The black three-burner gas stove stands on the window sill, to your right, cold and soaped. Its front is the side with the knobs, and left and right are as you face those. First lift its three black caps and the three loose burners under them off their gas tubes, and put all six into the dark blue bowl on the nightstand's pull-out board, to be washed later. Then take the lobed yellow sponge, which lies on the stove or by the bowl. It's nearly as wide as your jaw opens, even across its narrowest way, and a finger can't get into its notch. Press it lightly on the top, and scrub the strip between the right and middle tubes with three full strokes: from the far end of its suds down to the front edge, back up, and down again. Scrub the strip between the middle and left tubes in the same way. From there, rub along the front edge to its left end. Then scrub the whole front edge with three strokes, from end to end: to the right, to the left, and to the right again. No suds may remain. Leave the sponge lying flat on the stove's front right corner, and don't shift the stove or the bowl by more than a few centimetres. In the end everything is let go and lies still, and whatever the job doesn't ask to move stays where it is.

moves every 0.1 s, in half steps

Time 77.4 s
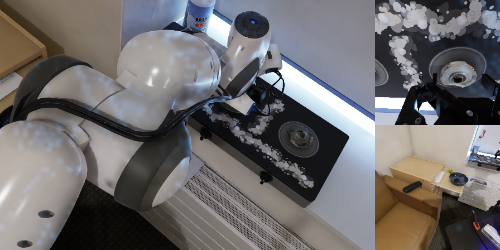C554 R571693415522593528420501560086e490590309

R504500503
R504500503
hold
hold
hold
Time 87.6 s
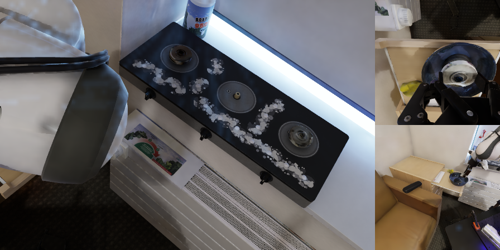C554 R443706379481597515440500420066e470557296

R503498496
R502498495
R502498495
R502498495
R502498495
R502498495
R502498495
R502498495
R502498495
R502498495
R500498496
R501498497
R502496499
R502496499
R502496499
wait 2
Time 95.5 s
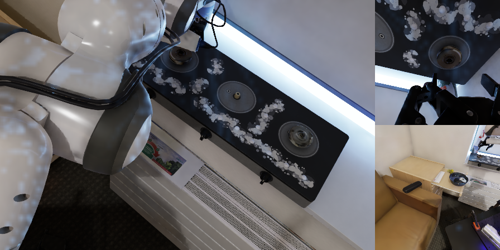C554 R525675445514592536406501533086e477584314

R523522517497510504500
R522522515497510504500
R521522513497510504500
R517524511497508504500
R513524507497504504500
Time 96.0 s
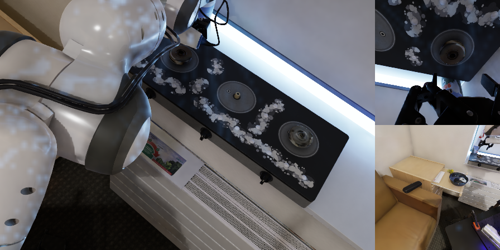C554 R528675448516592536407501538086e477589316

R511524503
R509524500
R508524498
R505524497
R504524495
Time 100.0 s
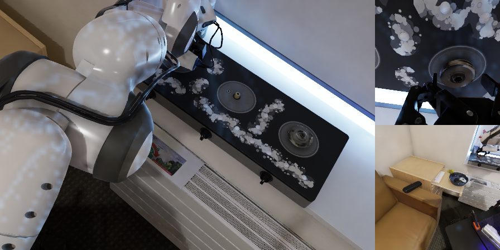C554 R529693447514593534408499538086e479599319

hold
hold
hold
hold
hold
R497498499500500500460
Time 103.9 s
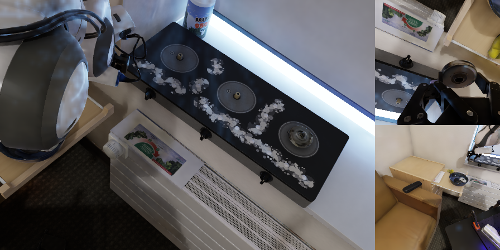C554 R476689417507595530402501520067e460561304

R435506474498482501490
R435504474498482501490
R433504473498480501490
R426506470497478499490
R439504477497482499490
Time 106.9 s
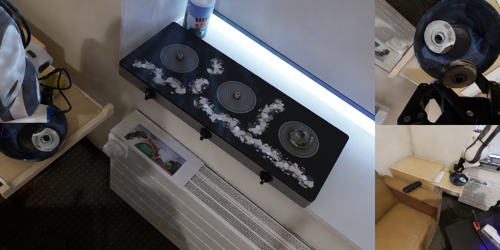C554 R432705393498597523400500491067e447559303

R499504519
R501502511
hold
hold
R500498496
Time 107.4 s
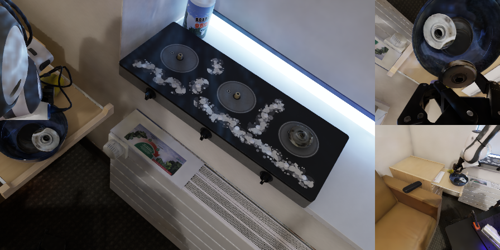C554 R432706395498597524400500492067e447560304

R500498496
R500498496
R500498496
R500498496
R500498496
R500498496
R500498496
R500498496
R500498496
R500498496
R500498496
R501496497
R501496497
R501496497
R501496497
R501514497
R501534497
R500550500
R500562504
R499566510
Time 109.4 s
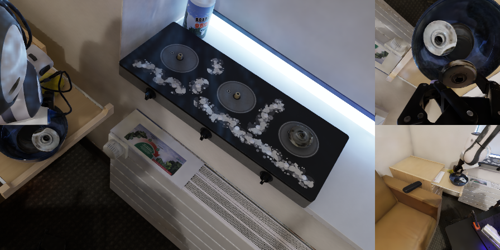C554 R432710392499598522400500492067e446562306

R497564515
R498548522
R498534524505500502490
R498522526505500502490
R498516526505500502490
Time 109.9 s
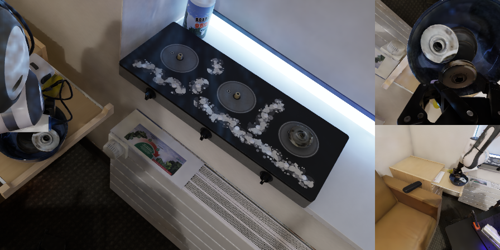C554 R432715392498598521400500492067e445565309

R498514524505500502514
R498516522505500502511
R499516519504500500512
R500514512503498501506
R498510505
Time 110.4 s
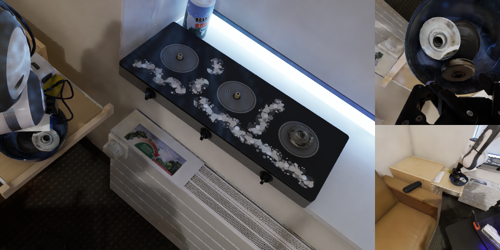C554 R432717394498597524400500491079e445567310

R499504503
hold
R502496499
R501496497
R501496497
R501496497
R501468497
R501440497
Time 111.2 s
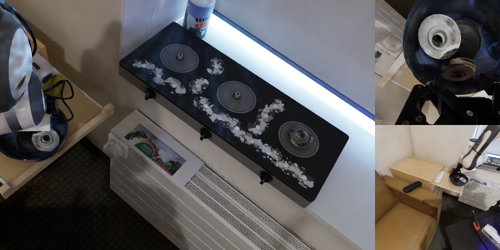C554 R432717396497597525400500491079e446567310

R518400495500502500500
R536370487
R573366475496504497500
R603376463496508497500
R621390458496510497500
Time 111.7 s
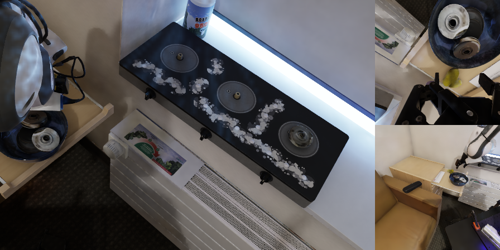C554 R442697399499596527400501495079e452557300

R625402453495510498500
R622408455496510500500
R616410458496510500500
R602428461497510502500
R590446464497510502500
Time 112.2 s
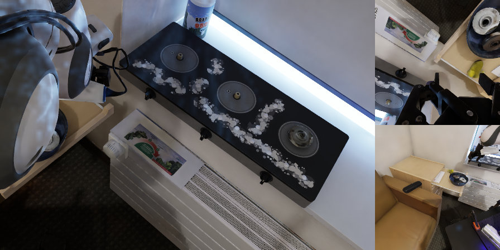C554 R468681396503596528400502504079e459549288

R579460465495510503500
R550476470496506505500
R550486474497508504500
R556492478497510504500
R571494479497514504500
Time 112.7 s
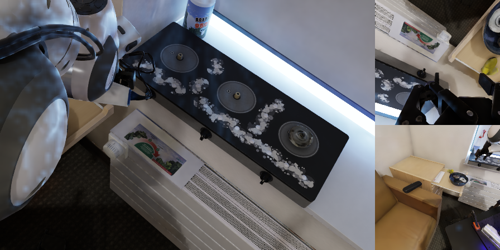C554 R482678394505596528401502511079e461547285

R558494481497510504500
R563494486499510503500
R568496490499512503500
R578496493499514503500
R562498495500510504500
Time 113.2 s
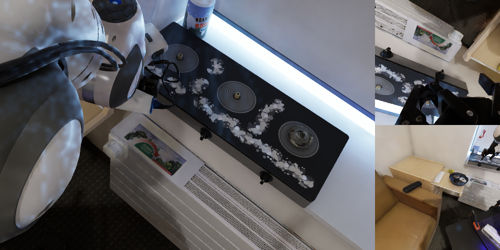C554 R497676391509596528402503519079e464547284

R564502496500510504500
R568506499500512504500
R580508499500514504500
R563508502500510504500
R565508502500510504500
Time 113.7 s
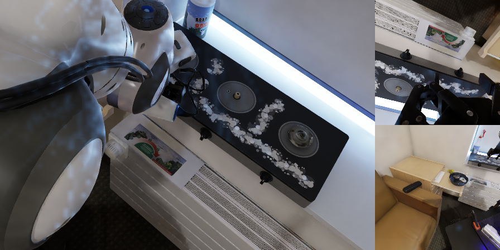C554 R511676390512595528404504528079e468549284

R570508502500512504500
R579506502500514504500
R563508502500510504500
R565508502498510505500
R568508503498512505500
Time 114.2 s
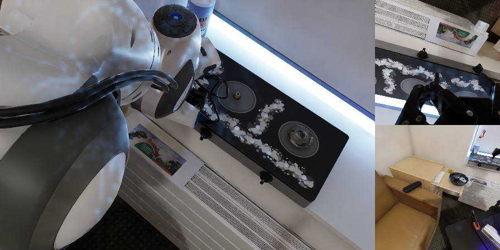C554 R526676389515595528407504536079e472551285

R580508504500514504500
R562508504500510504500
R566508504501512506500
R569510505501512506500
R582508503501514506500
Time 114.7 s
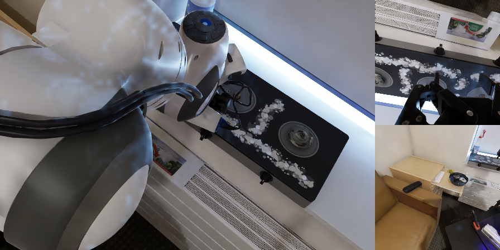C554 R538676388517594528410504543079e476553286

R564508503500510504500
R566508504500510504500
R570508507501510506500
R581508505501514506500
R563508506501510506500
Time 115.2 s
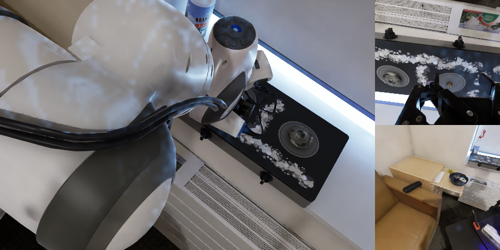C554 R555676387521594528414504551079e482557288

R568510508501510506500
R571510508501512506500
R583510509501514506500
R562510509501510506500
R568510510501512506500
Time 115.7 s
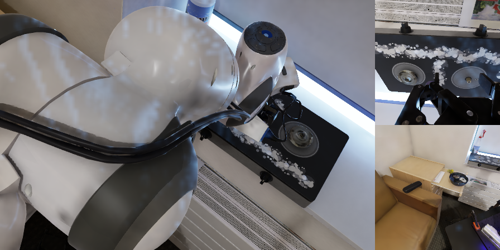C554 R570676385523594527419504558079e487562290

R570510511501512506500
R581510510503516505500
R564510512503512505500
R568510510503514505500
R571510513504516507500
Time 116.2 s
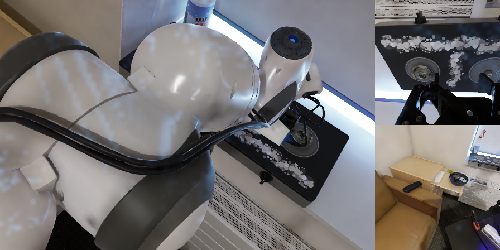C554 R584676384526593525423504564079e492568291

R583510513504518507500
R565510514504514507500
R570510514504516507500
R571512516506516506500
R573510516506516506500
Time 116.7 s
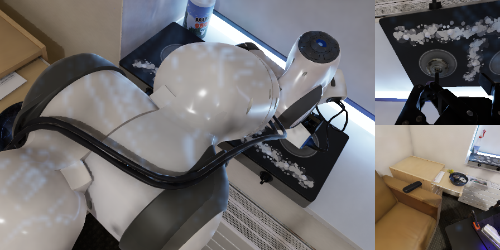C554 R598676383528593524429504570079e498575293

R564510517506514506500
R557510516504514507500
R546510518504512507500
R537510521504510507500
R530510520506508506500
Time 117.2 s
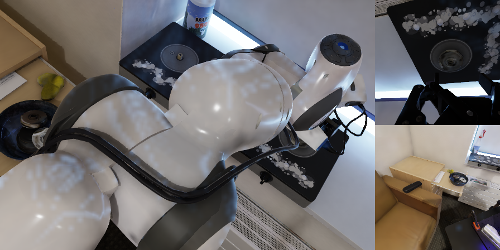C554 R609676383530593523433503575079e502583295

R522510520506508506500
R519508517504506507500
R514508517504506507500
R513506516503506505500
R513508516503506505500
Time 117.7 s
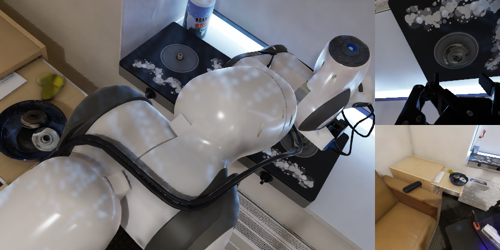C554 R614676383531592523436503576079e504588295

R506508515504504507500
R500508516504504507500
R495508516504502507500
R493508516504502507500
R490508515504502507500
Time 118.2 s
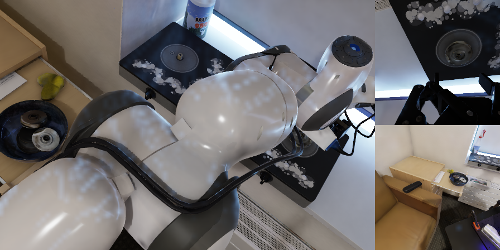C554 R616676383531592523436503577079e505590296

R489508513504502507500
R491506512
R491504509
R495502507
hold
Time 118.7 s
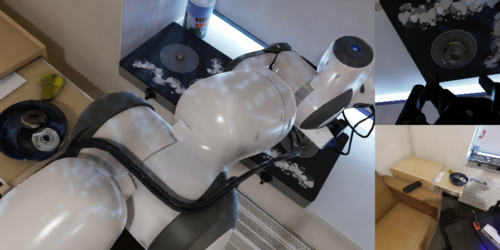C554 R614677385529593524437499578079e505592296

hold
R503498496
R502500495
hold
hold
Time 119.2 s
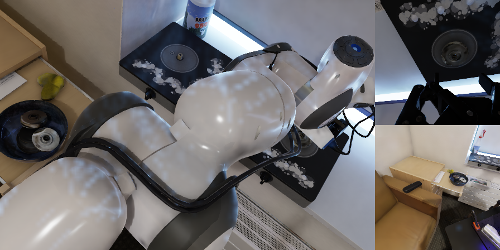C554 R615677385529593524437500578079e505592296

hold
hold
R497516499
R496534497
R495550496
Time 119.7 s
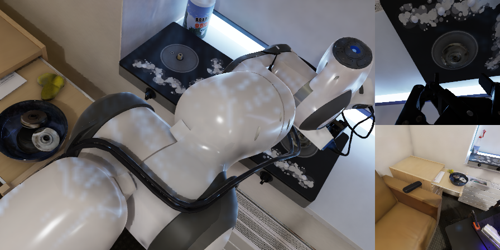C554 R614679385528593523437500577079e505593296

R496558497
R497548499
R500540500
R500530500
R500524500
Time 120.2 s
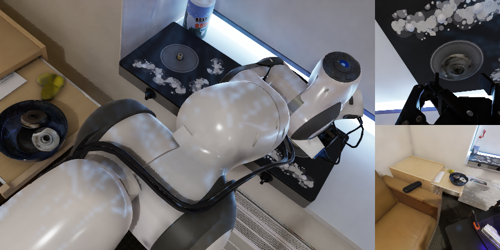C554 R613688384528593523437500577079e506596297

R501520502
R501518502
R501518502
R501518502
R501518502
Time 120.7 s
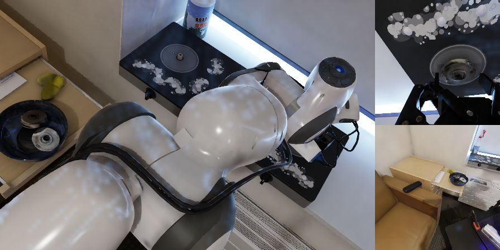C554 R613692384528593523437500577079e506598297

R501512502
R501506502
hold
hold
hold
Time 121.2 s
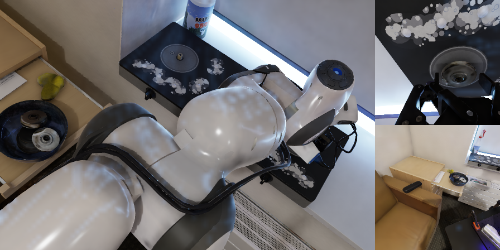C554 R613693384528593523437500577079e506599298

hold
hold
hold
hold
hold
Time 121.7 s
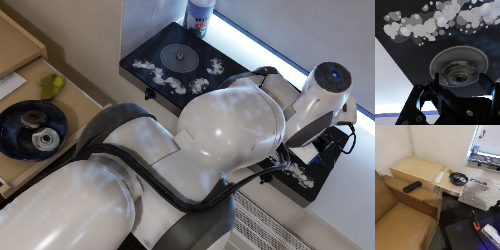C554 R614693384529593524437500578079e506599298

R497498499
R497496499
R497496499
R497496499
R497496499
R497498499
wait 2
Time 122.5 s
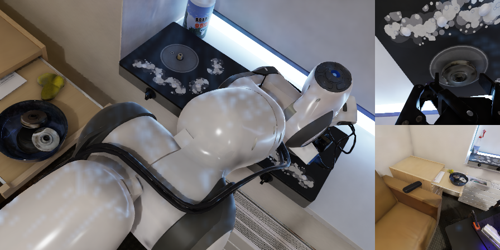C554 R614693384529593524437500578079e506598297

hold
hold
hold
R500500500500500500460
R500500500500500500460
R500500500500500500460
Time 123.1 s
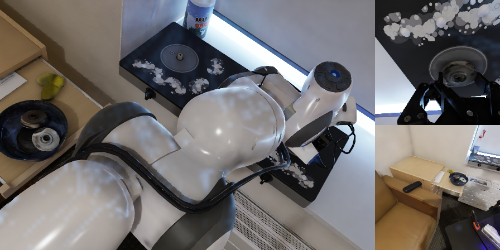C554 R613693384529593524437500577063e506598297

R500500500500500500460
R500500500500500500460
R500500500500500500460
R500500500500500500460
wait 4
R500472500
R500444500
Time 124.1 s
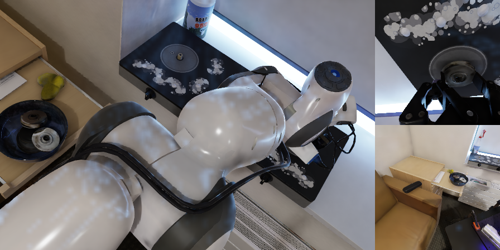C554 R613692384529593524437500577059e506597297

R471418498
R441404496
R409426493
R391454490
R386482484
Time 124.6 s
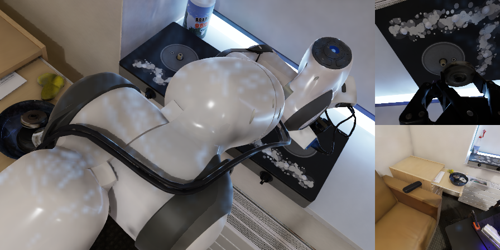C554 R603679386528593525435499576059e500583296

R413498480497506499490
R420502476497506499490
R422498475498508497490
R415496479498508497490
R433492482498506497490
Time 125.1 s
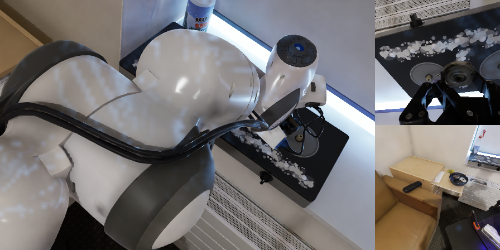C554 R586681385526593525435498576059e492571295

R429492484498506497490
R429492484498506497490
R422496484497506495490
R440494487497504495490
R435496490497504495490
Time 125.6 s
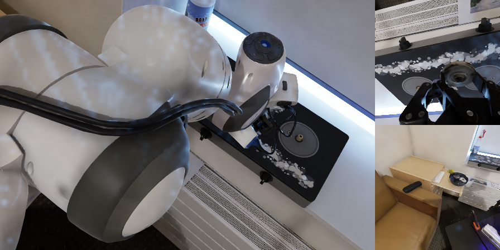C554 R571682383525594524435498576059e485564294

R432496490498504497490
R425498489498504497490
R443496493500504496490
R440496495499504494490
R437496494499504494490
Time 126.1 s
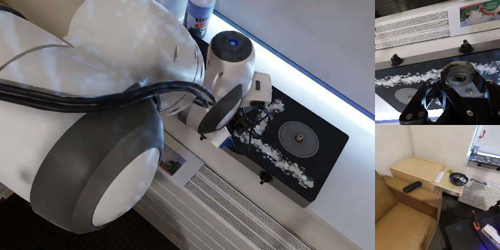C554 R556684382524594523435498576059e478559293

R426498495499504494490
R444494499
R440494499500502496490
R437494498
R428496499500502496490
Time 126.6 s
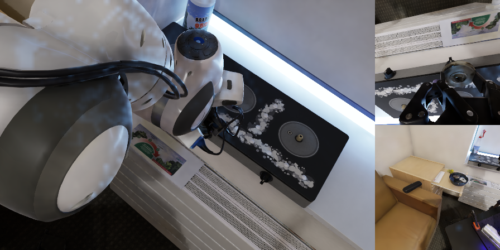C554 R541686381524595521434499575059e472556293

R445494501
R442494503
R440492504501504497490
R429494503
R447492507
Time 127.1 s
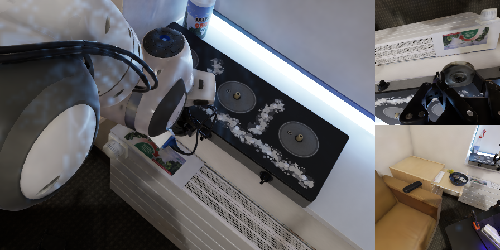C554 R526687380522595520434500575059e465553292

R442494507
R439494506503502496490
R429496505
R448494509
R443492509503502496490
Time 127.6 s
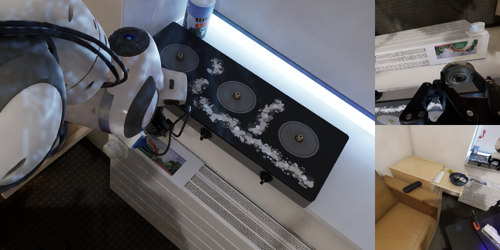C554 R512689379521596520433500574059e459551291

R440492511
R430494509501502497490
R445492512
R441494513
R441494513
